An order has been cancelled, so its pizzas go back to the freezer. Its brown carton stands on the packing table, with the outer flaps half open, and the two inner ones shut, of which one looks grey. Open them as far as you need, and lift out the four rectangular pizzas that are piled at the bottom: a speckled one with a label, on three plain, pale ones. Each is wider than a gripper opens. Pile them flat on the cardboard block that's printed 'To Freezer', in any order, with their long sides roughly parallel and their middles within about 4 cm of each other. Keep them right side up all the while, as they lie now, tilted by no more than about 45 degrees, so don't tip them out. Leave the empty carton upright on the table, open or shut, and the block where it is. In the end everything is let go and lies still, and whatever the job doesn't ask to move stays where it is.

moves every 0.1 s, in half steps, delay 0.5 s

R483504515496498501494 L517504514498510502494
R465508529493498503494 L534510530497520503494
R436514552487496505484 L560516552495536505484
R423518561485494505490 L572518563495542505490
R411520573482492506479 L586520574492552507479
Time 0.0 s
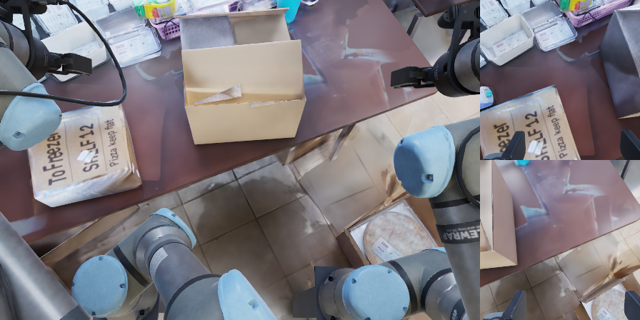C567 R588649352500589546600501498088 L418647359502587549600500497088

R408522574482492506488 L590522577494554507489
R403522577482492508478 L593522580492558509478
R403522577480492508488 L593524580492558507489
R403522577480492508478 L593522581492558509477
R403522577480494508487 L591524579492558507487
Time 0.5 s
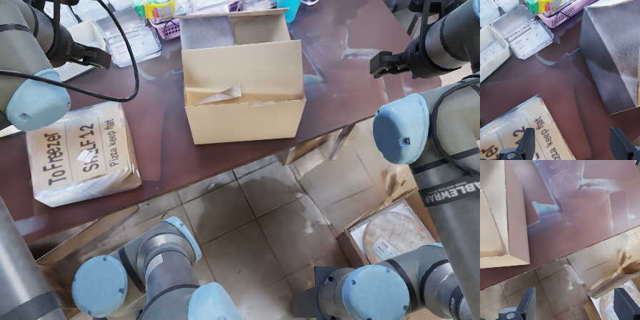C567 R575652363496593538600504501072 L431650370511589543596502471071

R403522579480494508477 L593524580492560509477
R403522577480492506487 L592526577492560509488
R403522577480492506477 L594526578492558509478
R403524577482492506488 L592524577492556507489
R408522574482494508479 L588524576492554507479
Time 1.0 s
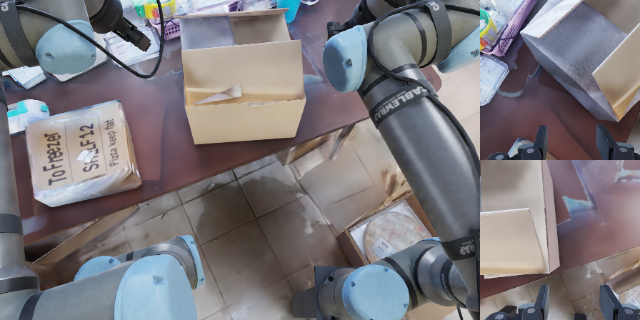C567 R553657381488597522599511506040 L453656388523593530572504431038

R411522571482492506489 L585522572492552507489
R428516558485494505484 L569518558495540505485
R440514549489494504493 L555514547495532503494
R468508524493498503494 L529510525498516502495
R486502509 L514504513498508502500
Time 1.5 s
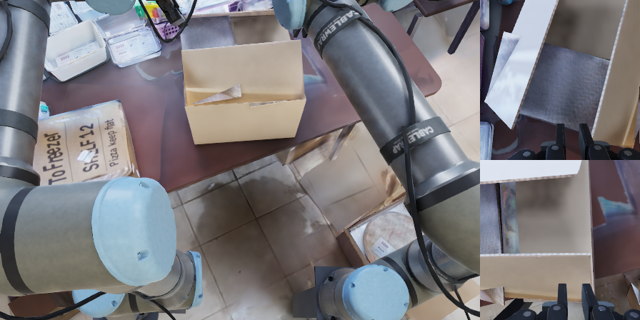C567 R531662398482598507598517510016 L473661406527595512533502406016

R498500500
hold
hold
hold
R500516502 L500512498
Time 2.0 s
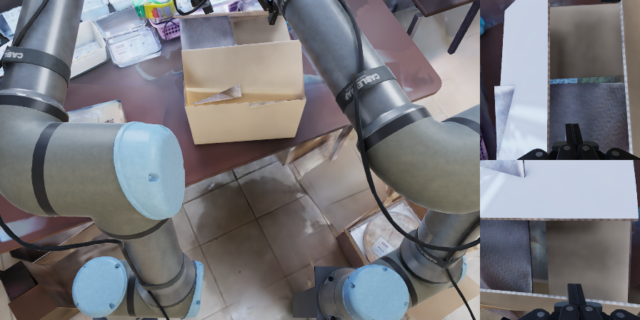C567 R520665407479598498597521511000 L484664415526596503512500401000

R499532504 L500522498
R499560506 L499542494
R498574508 L499550494
R502566490 L499558496
R504544472500498500500 L500556500
R507504450 L499536516502498500500
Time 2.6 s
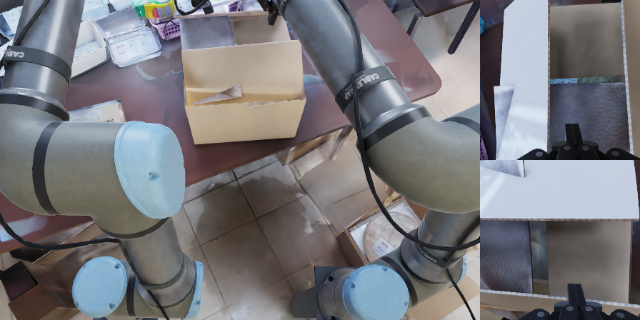C567 R520667408479598498597521511000 L484666415526597502512499401000

R506476446 L495518532
R508456436 L494492546
R509456430 L494478548
R514460415 L494470548
R516466405501498496500 L493470550
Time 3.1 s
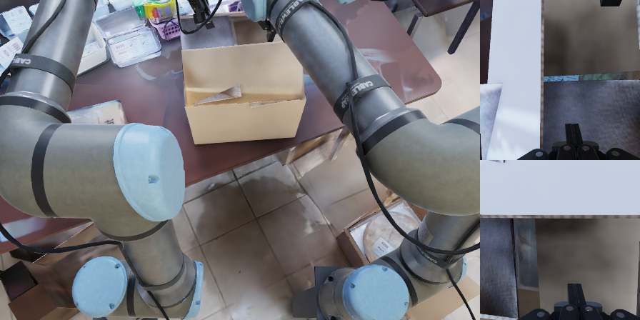C567 R520679405479598498597521512000 L484678415526597503512500401000

R520478396502498492500 L493470560
R522488396502500490500 L491472568
R525508395500500490500 L490478576500498502500
R524520397500500490500 L489484579499498504500
R523540403500500490500 L488492583
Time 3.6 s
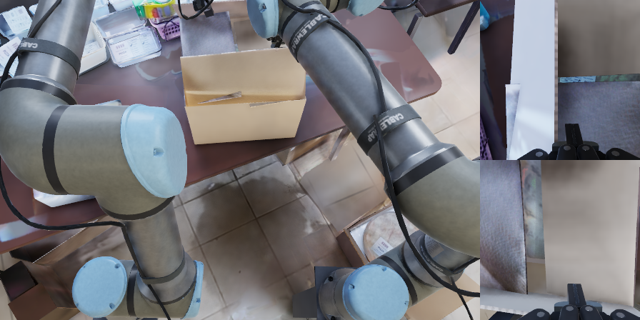C567 R522669387480598498597521512000 L483673426526597503512500401000

R523550411502500490500 L490498582499500504500
R521566423502500490500 L489510581499500506500
R519574430502500490500 L487518581499500506500
R518590447502500490500 L501524541497500512500
R517596459502500490500 L516524501496500520500
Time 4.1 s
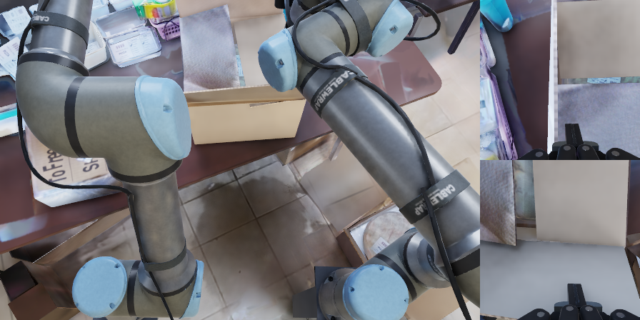C567 R528671364488599498598513513000 L481668443524597504513500401000

R521588480502494490500 L533520450496500530500
R522574492502490492500 L540514427497500534500
R536520514502474500500 L546514412497500534500
R548478525501462506500 L547512414497500534500
R557444537500454508500 L550516419495500534500
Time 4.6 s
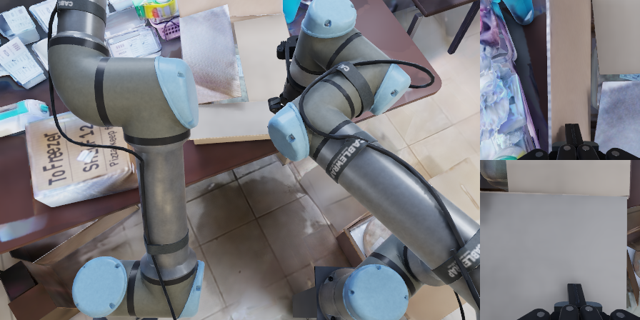C567 R532690349495600500599505513000 L481672455516599502513500401000

R556446537502454509500 L554518420496500536500
R554454544502452509500 L561524427495500534500
R553460550502452509500 L564528430497500534500
R552468560502452509500 L566530439495500532500
R550474564505452507500 L566534441497500532500
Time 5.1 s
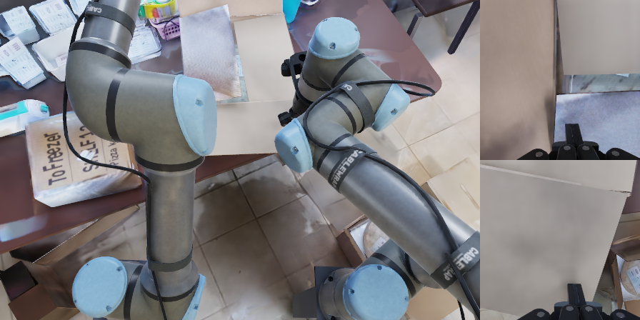C567 R540693352495600500594505534000 L491676438489599499513500401000

R546482569505452507500 L554536448496500528500
R544484571505454507500 L539536451497500524500
R544486571505456507500 L508538461497498516500
R544488569505456507500 L489540465497500512500
R538490559505462505500 L476532476499500506500
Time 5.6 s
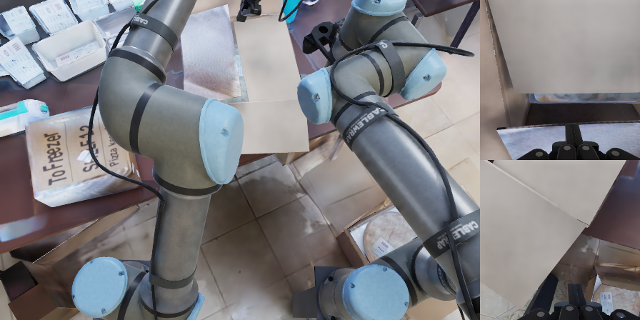C567 R553684364488599499574509567000 L505682422463593495513500401000

R532492550503468505500 L480518481
R517496526502482502500 L488506491
R508498512500492502500 L495500497
hold
hold
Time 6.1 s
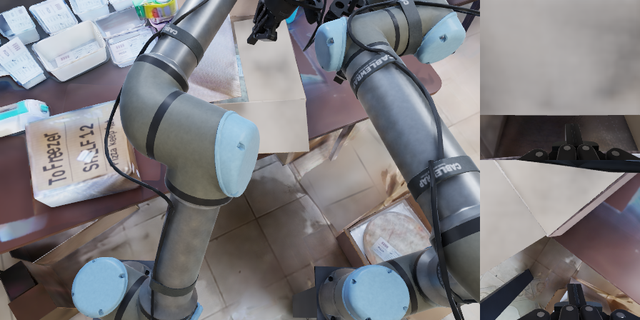C567 R563681380483599498545510589000 L508691413451587493513499401000

hold
hold
L486508499
L474514496
L459522493
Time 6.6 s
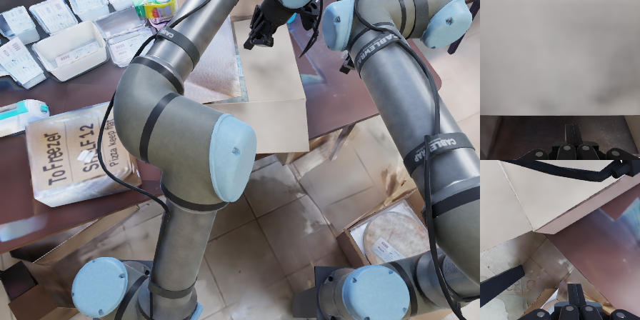C567 R565680384482598497538510592000 L507692412451587493513500401000

L455522492502502502500
L456494495
L464462496
L466434497
L466428497
L454422496
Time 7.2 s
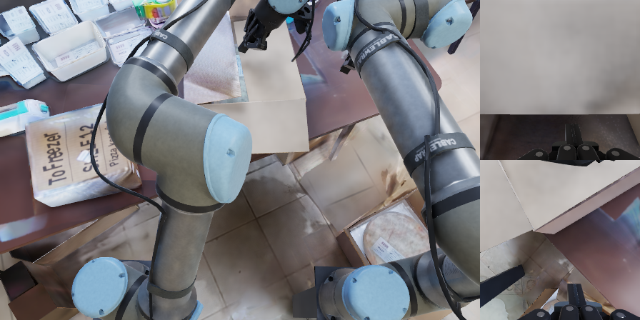C567 R565680384482598497538510592000 L500696411451587494513500401000

L444418496
L428422493
L424428494
R481502504501496496500 L413444494502500492500
R461504508500492490500 L411454495501500486500
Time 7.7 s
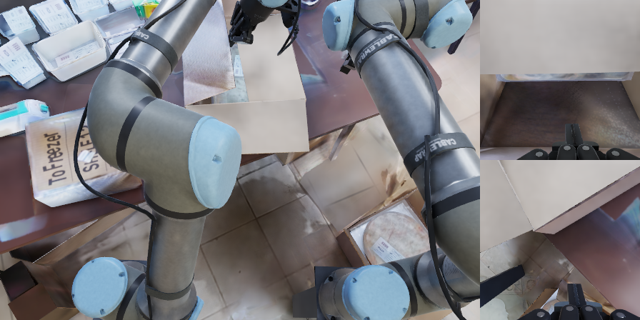C567 R565680384482598497538510592000 L492684410450586494512500401000

R429508515502486482500 L404470498503500476500
R414510518501484478500 L403480502504500472500
R397510523501480476500 L399500503505500468500
R393510524500478473500 L402510501503500466500
R386512525500476471500 L405530502503500466500
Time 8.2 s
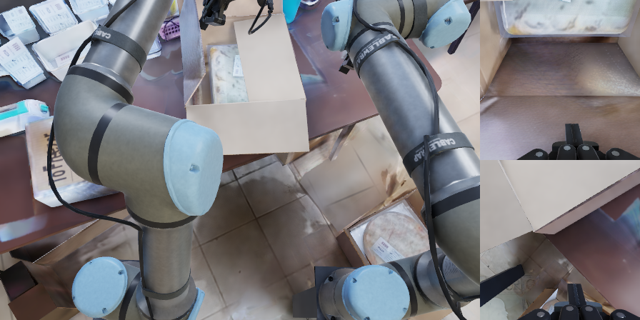C567 R562680384485599497536508593000 L474669409454588495512500401000

R386512525500476471500 L411540503503500466500
R386512525500476471500 L421556503505500468500
R386512525500476471500 L425564504505500466500
R386512525500476471500 L440576505505500466500
R386510526500476471500 L447582507503500466500
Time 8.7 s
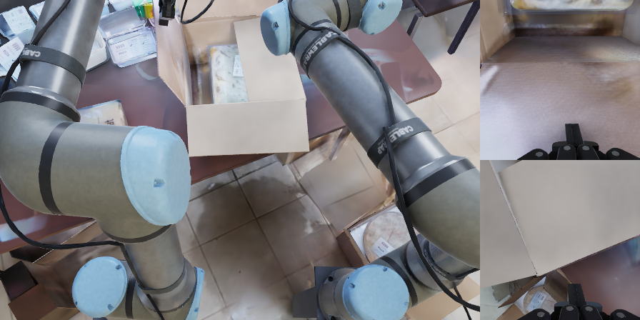C567 R539683389505600496522502598000 L452669410477597497512500401000

R388514525500476473500 L468584507503500468500
R390518525500476473500 L477586509505500468500
R413534522499480475500 L490570508503500476500
R432548520500484480500 L494552507502500482500
R470564514501492486500 L499526504500500492500
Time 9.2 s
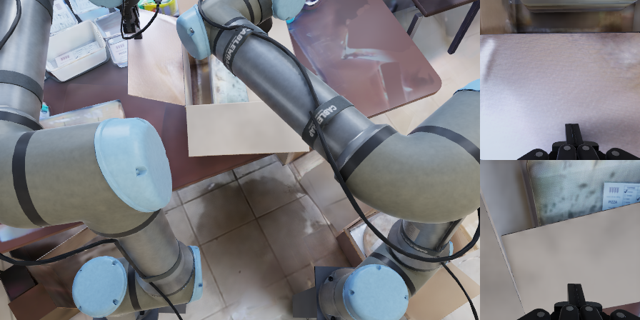C567 R513685395528596500503500600000 L436685411503600500512500401000

R492570510502496492500 L500512500
R507562508
R507552506501500496500
R505528503
R504514501
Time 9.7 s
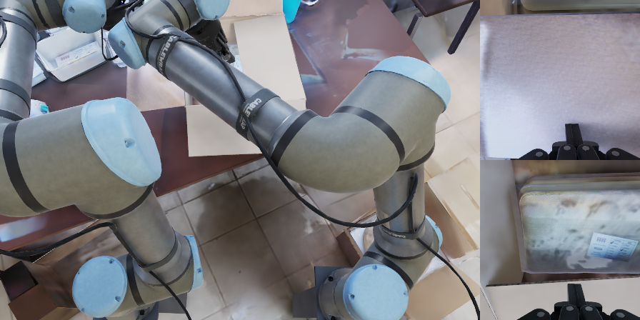C567 R495693400544590505488501599000 L433699413521598503512500401000

hold
hold
hold
hold
R514506501 L500494500
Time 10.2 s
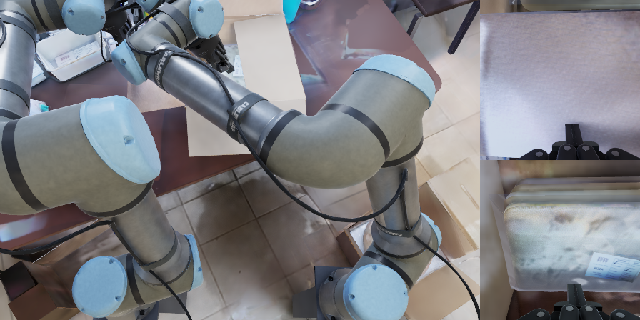C567 R496703402546588505488500599000 L433699413521598502512500401000

R526512502 L500488500
R542510505 L500484500500500500514
R544500505 L500482502
R534468505 L500482502500500500505
R520440504 L500482502500500500493
R521414509 L502482502500500500494
R527408510 L502482502
R543402511 L502480502
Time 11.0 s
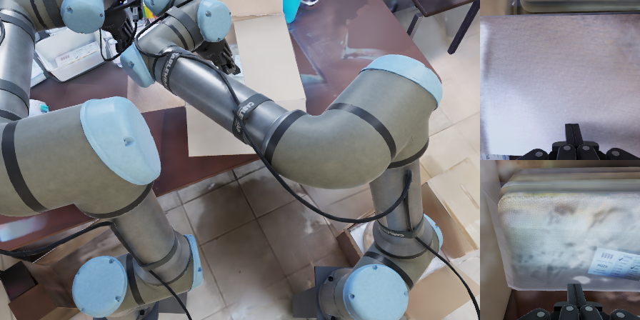C567 R502705402547588505488500599000 L433697412521598502512500401013

R553404511 L502482502
R569410513 L502482502
R575418514 L504482501
R584432516499502504500 L504482501502500502507
R588440517499502506500 L506482501502500502507
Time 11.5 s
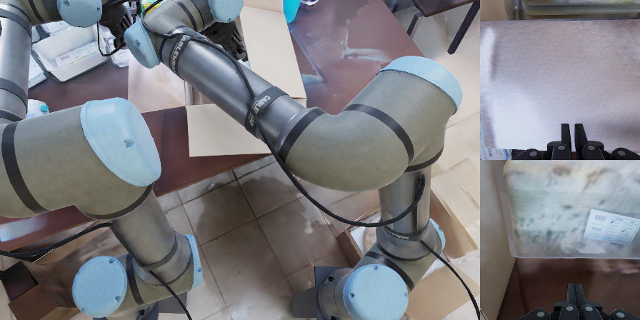C567 R508689404547588505488501599000 L433694413521598502512499401008

R596458519499500516500 L508484500502500502509
R600468522499498522500 L510484500
R604490522498500526500 L516484499500500502510
R602504522496500526500 L521482498499500504508
R598526521496500528500 L529482496499502506516
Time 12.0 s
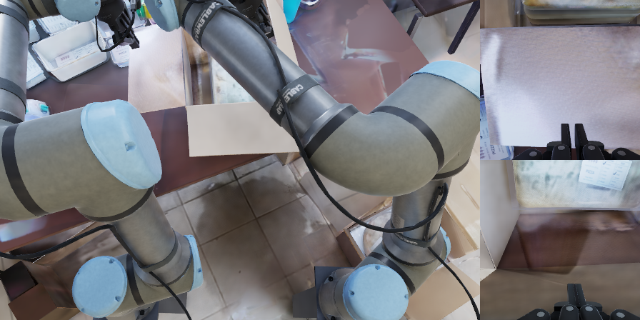C567 R526672407545589504489501599000 L434690413520598502512500401015

R596538521498500530500 L534486495499500506509
R586556519498500530500 L536490495500500508515
R578566517498500528500 L536492495500500508508
R560574515496500526500 L536494495500500508514
R550578513496500526500 L536496495499500506508
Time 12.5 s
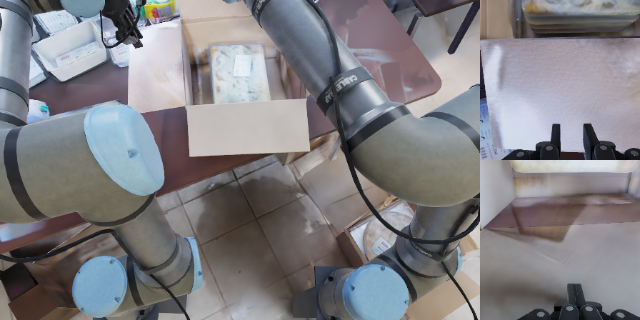C567 R549670412527596502488501599000 L438687412518598502512500401025

R517552508496500520514 L536496495499500506514
R491526502499500512508 L536494495499500506507
R447484499499500504527 L542498495499500506514
R425462498500500502515 L548500496501500506508
R403452495500500502539 L556502496501500506515
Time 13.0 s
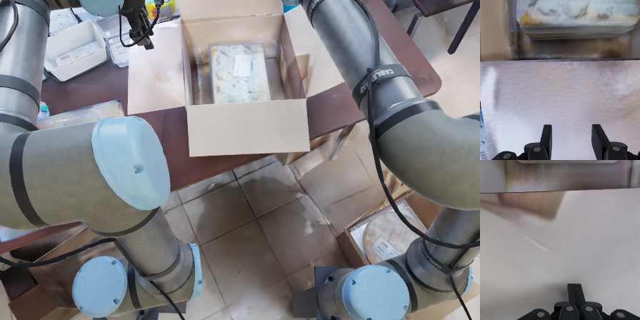C567 R566686416505600500488500599000 L446685411512599501512500401048

R399466495500500502528 L559504494500500508509
R397488492500500500540 L561508493498500508516
R400502491500500500530 L562510495499500506509
R408524490500500500539 L560516497499500506517
R416536490500500502532 L558522496499500506509
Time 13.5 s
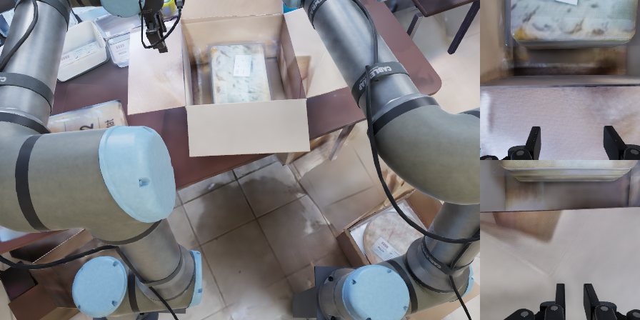C567 R555684416500600499489501599027 L456685409507600501512501401062

R438558493500500500520 L545544500499500504509
R456572495500498500508 L535564499
R478568497 L518566500
R488554499 L512554501
R494528499 L504530501
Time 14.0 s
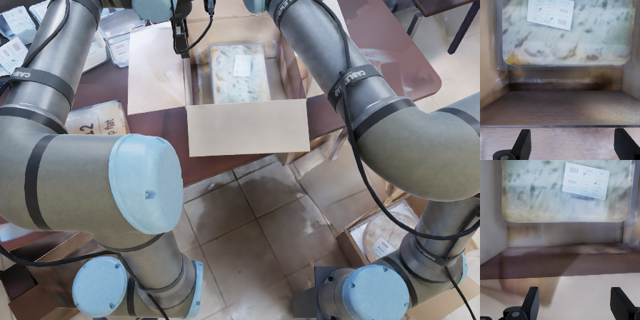C567 R533686414499600499489501599080 L470688408502600500512500401087

R496514499 L502516500
hold
hold
hold
R498516498 L504518501
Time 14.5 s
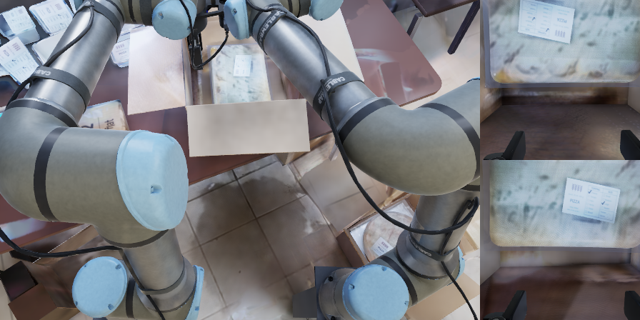C567 R528699414500600499488501599087 L474699408501600500512500401087

R500532498 L504534499
R500562498498500498500 L507562497498500500500
R500578498497500497500 L509576498497500497500
R500586498 L509584498
R500578498497500497500 L507578497
R502570498 L502572498
R502566498 L504568499
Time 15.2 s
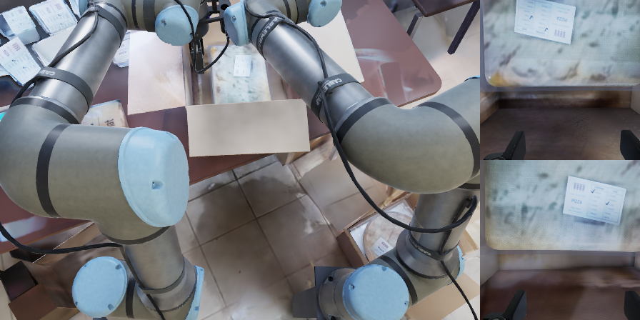C567 R528704414500600499488501599087 L475704408501600500512500401087

R502564498 L502566498
R502564498 L503566497
R500554498 L502556498
R500546498 L502548498498500500500
R498534500500500502500 L504536499
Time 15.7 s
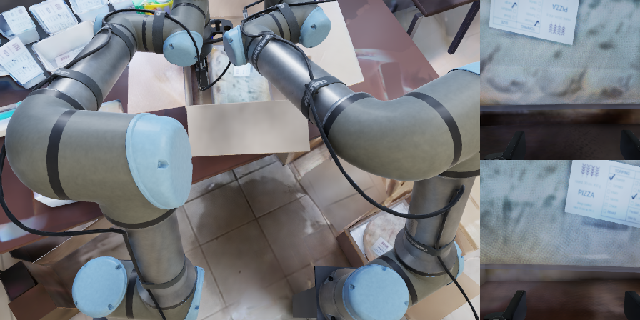C567 R528722413502600497488503599087 L476722407503600499512499401087

R496530499 L504532499498500498500
R490520500500500508500 L512520501500500492500
R486514499499500512500 L516514501501500488500
R480504498499500516500 L520506502501500484500
R480502498497500516500 L520504502501500484500
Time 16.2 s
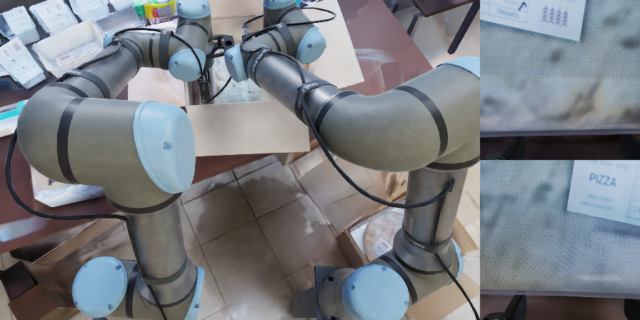C567 R528734413501600497488503599087 L477734407503600498512498401087

R488500497498502510500 L514502501500500490500
R490500498 L510500500
R494498499 L506500499
R494498499 L504500499
R494498499 L504500499
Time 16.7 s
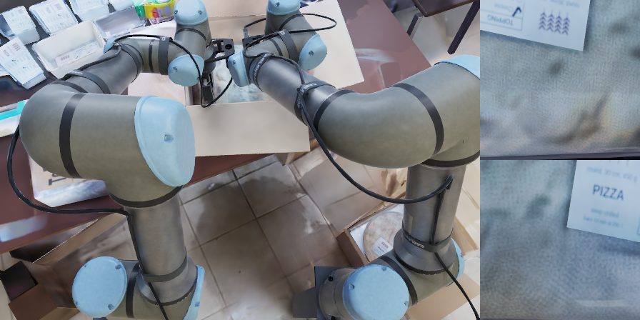C567 R525736412493600496488503599087 L480737407512599499512497401087

R494498499 L504500499
R494498499 L504500499
R494498499 L504500499
R494494501 L506496499
R492492500 L508494500
R492474500 L508476500
R489458502502498502500 L506458501501500496500
R489430504501498504500 L505432503
R489418504501498506500 L505420503503500495500
R489404504500500508500 L505406505
